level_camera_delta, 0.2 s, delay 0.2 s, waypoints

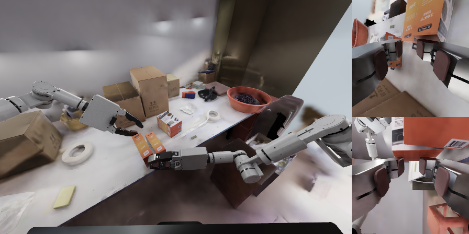R -141 553 332, -100 8 -2, 8 100 6, 45. L -234 502 516, 73 67 11, -54 67 -52, 45. Base. Camera 639, -1 62 79, 100 2 0

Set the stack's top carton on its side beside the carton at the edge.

R500504500500500501499 L502501501500500500499 B500500500
